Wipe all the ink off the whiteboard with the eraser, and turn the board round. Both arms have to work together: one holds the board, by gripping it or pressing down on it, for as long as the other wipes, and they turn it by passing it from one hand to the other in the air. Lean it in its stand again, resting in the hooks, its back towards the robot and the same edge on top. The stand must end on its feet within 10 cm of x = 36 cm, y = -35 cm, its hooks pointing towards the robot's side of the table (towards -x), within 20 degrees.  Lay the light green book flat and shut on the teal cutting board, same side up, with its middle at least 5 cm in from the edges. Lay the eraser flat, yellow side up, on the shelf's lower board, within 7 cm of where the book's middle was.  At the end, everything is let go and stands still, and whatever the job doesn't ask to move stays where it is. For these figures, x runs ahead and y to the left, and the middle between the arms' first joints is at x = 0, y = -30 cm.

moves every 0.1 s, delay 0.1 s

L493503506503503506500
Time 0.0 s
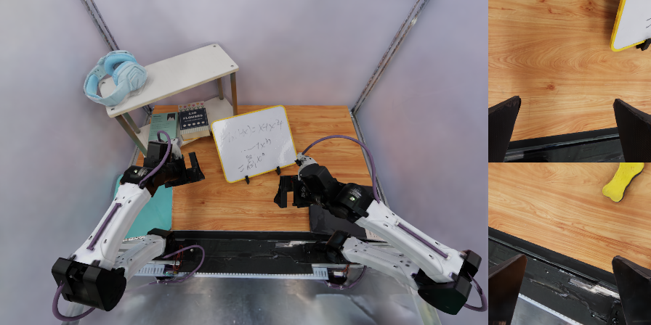C559 R536673316460577550592534522091 L450677338525580555594468504090

L487506512505505513500
L481509518508508519500
L478510523510510522500
L476509527512511524500
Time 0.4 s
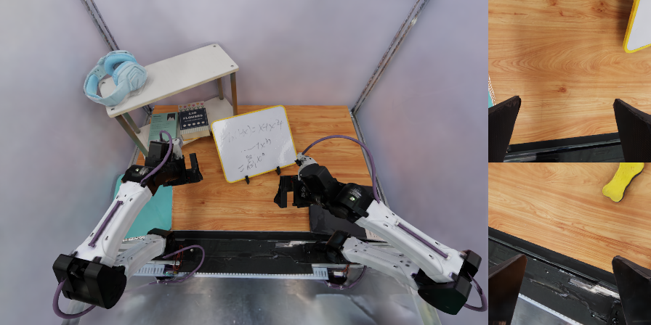C559 R536673316460577550592534522091 L446680339517582555598480499090

L476507529514512525500
L475506531514512526500
L475506531515512526500
L476505532515512526500
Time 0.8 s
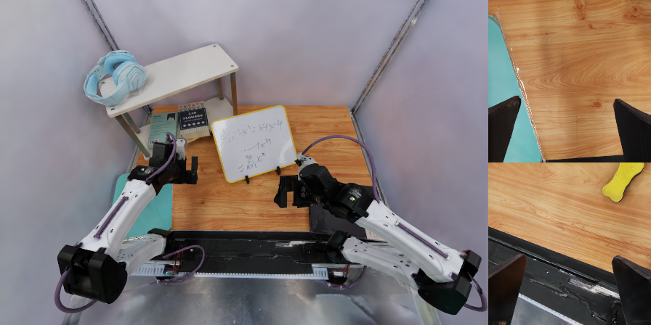C559 R536673316460577550592534522091 L439684345505580560599503488090

L477504532515511526500
L477501533515511526500
L478499533515511526500
L479497533515511526495
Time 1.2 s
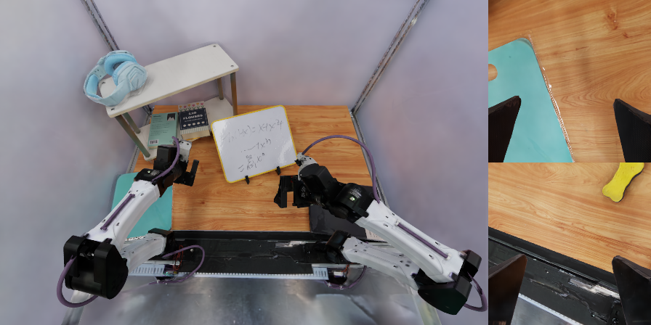C559 R536673316460577550592534522091 L432689350494575566594527478090

L479495533515511525495
L479492533515511525500
L479490533515511526500
L479487533516510526500
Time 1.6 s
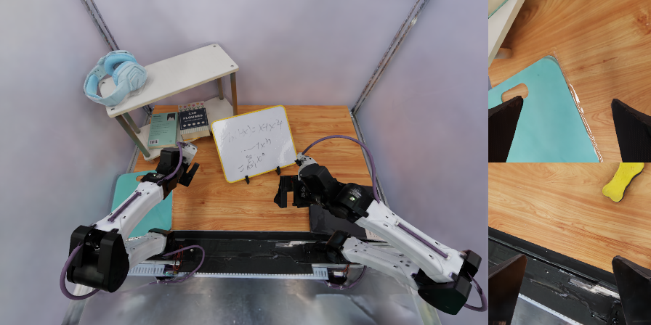C559 R536673316460577550592534522091 L427692356487568573582549470086

L477486532516510526500
L477484531516509526500
L478482531516509527500
L479482530516509527500
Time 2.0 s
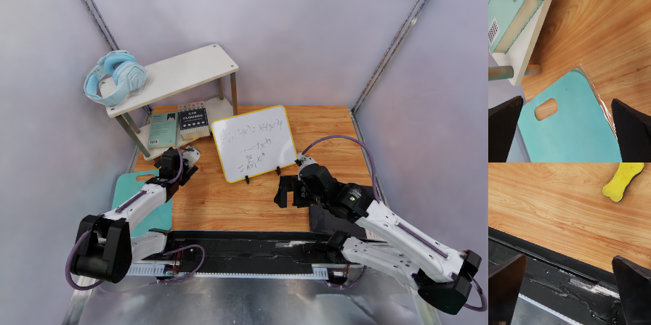C559 R536673316460577550592534522091 L422693361480558579565568466086

L480482529516509527500
L480483526516509527500
L481482525516510527500
L483483523516509525495
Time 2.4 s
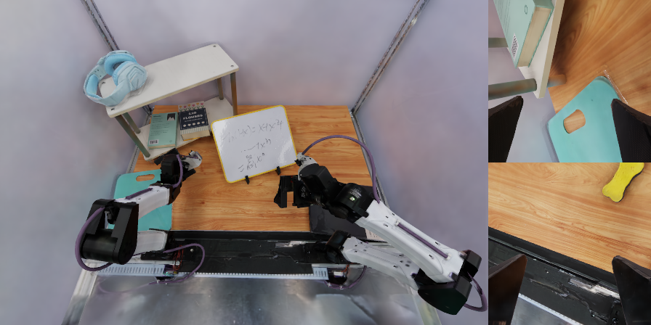C559 R536673316460577550592534522091 L417696365476550583545582464086

L485481522515509523495
L490479520515508519500
L493478518514508516500
L495479516514507513500
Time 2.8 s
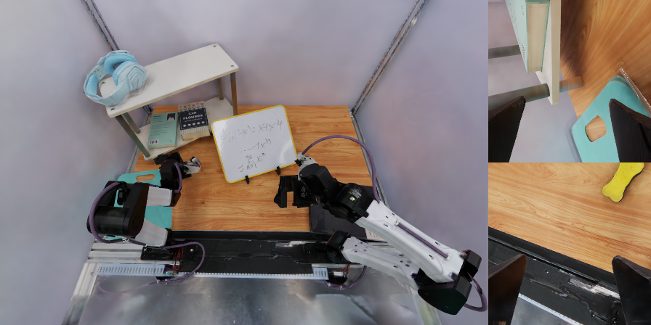C559 R536673316460577550592534522091 L412698368473541587524590465081

L495482514512507512500
L495484512511506511500
L495485512511506511500
L497483510510505508500
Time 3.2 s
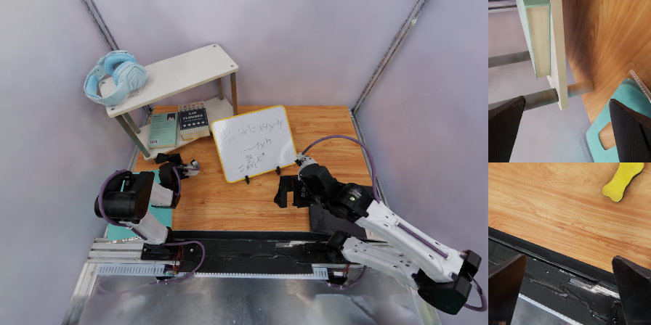C559 R536673316460577550592534522091 L410699370474535590511594467081

L499482509510504505500
L501480508509503503500
L501482507509502501500
L501486505507502501500
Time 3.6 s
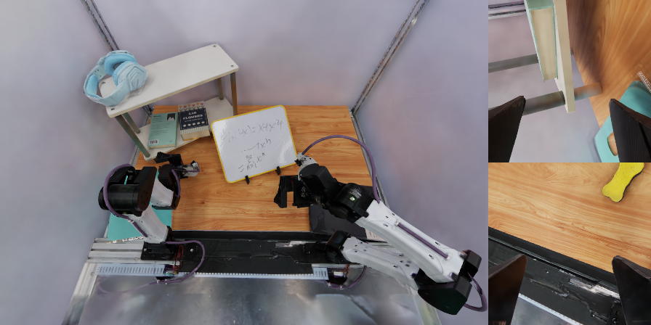C559 R536673316460577550592534522091 L409698371475531592506595470081

L501487505506501500500
L500490504505501500500
L499494503503501500500
L499496502
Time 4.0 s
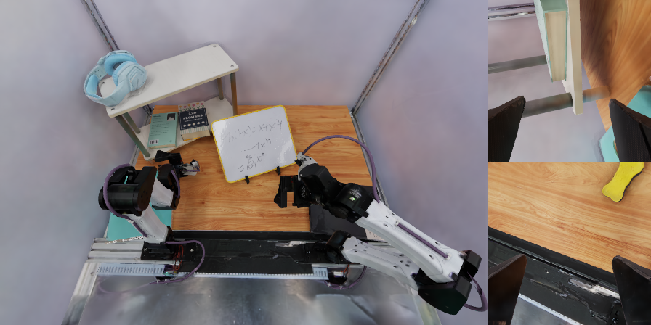C559 R536673316460577550592534522091 L410696372476527593506596474081

hold
hold
hold
hold
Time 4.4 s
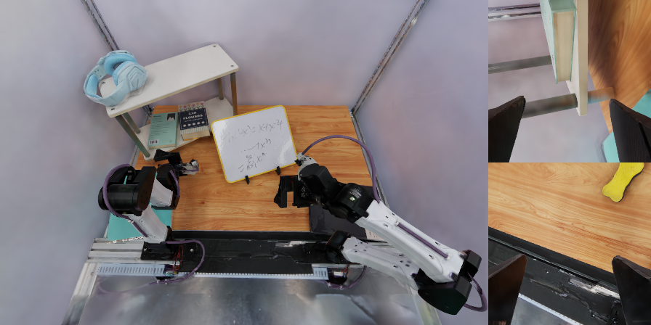C559 R536673316460577550592534522091 L409695372476525594506597475081

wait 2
L497503510
L495504520
L491505533
L489501544501500500500
L488501547
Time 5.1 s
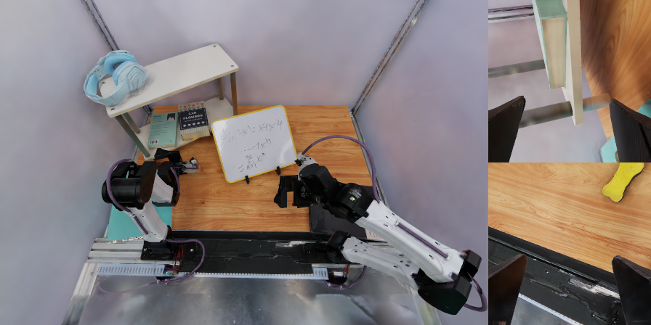C559 R536673316460577550592534522091 L407697379476526593506596474081

L489504546
L490506542498501499500
L491508538497501499500
L494506527497501500500
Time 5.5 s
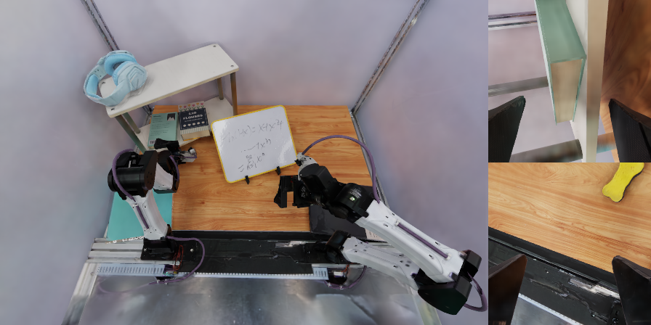C559 R536673316460577550592534522091 L404698392476525594506597475081

L497512516496500500491
L499518507496500500491
L500520505496500499493
L500512505
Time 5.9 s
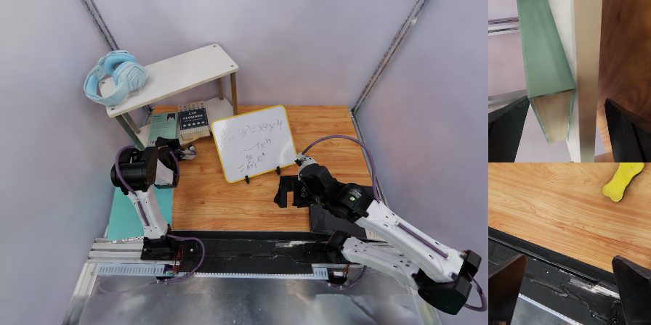C559 R536673316460577550592534522091 L403702395476528593506596473073

L500509506498500499491
L500513504497500499491
L500516504496500499493
L500522502495500498500
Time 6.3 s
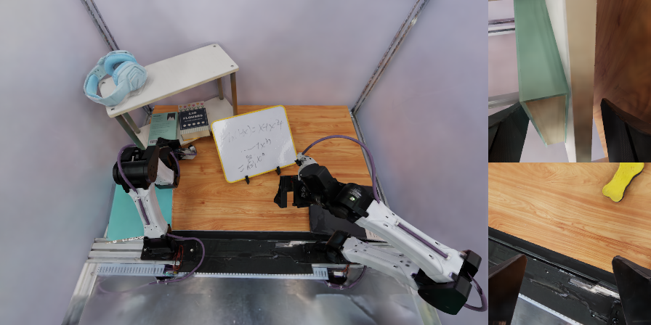C559 R536673316460577550592534522091 L403702396475525594506597476064

L500525501493500498500
L501528500492500498500
L501528499491500498500
L501528498491500497500
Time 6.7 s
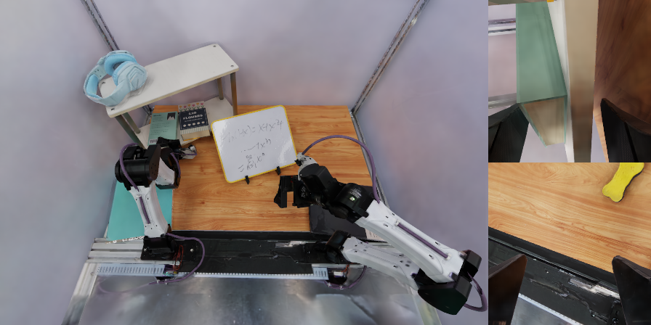C559 R536673316460577550592534522091 L403702397475522594505598479064

L501528498490500497500
L501528497489500497500
L501528497489500497500
L501528497489500497500
